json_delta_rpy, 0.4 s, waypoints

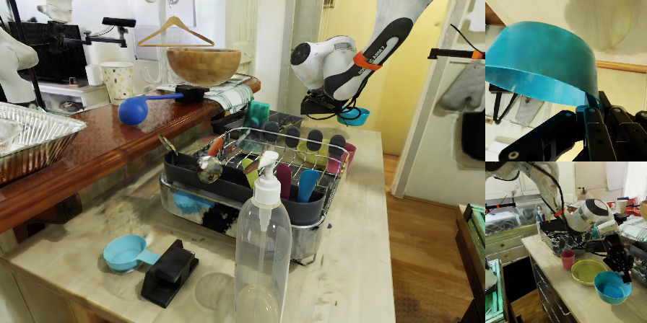R 503 -476 117, -30 -75 -58, 95 -20 -23, 4. Camera 399 615 390, 36 -82 -44, -91 -42 3

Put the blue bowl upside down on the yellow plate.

{"arm": {"position": {"x": 7.5, "y": 27.7, "z": 34.8}, "rotation": {"roll": 16.7, "pitch": -10.4, "yaw": -1.1}, "grip": 0.00}}
